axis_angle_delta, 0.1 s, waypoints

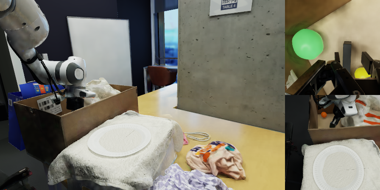R 598 248 106, -26 -7 -96, 44 88 -18, 43. Camera 173 -404 481, 81 52 -27, 53 -85 -4

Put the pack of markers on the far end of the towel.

position: 0.3 0.0 -0.1; rotation: 0.51 -0.79 -0.34 0.4
